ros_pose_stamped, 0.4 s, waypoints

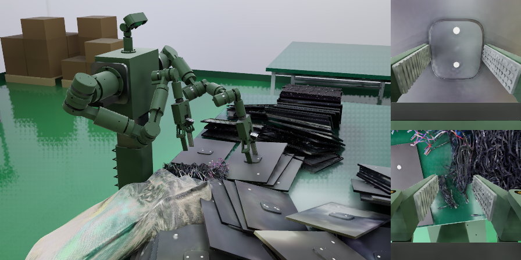R 316 -48 153, 20 -3 -98, -14 -99 0, 47. L 593 112 66, 25 12 -96, -10 -98 -15, 71. Camera 944 -1676 871, -32 88 -34, 94 34 0
right_pose: {position: {x: 0.3158, y: -0.0482, z: 0.1526}, orientation: {x: 0.992, y: -0.070, z: 0.101, w: 0.008}}
right_gripper: {position: 0.0474}
left_pose: {position: {x: 0.5933, y: 0.1115, z: 0.0661}, orientation: {x: -0.989, y: 0.058, z: -0.121, w: 0.068}}
left_gripper: {position: 0.0708}

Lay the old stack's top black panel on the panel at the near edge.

right_pose: {position: {x: 0.3160, y: -0.0479, z: 0.1524}, orientation: {x: 0.992, y: -0.070, z: 0.102, w: 0.009}}
right_gripper: {position: 0.0498}
left_pose: {position: {x: 0.6069, y: 0.2107, z: 0.1286}, orientation: {x: -0.981, y: 0.025, z: -0.120, w: 0.153}}
left_gripper: {position: 0.0549}
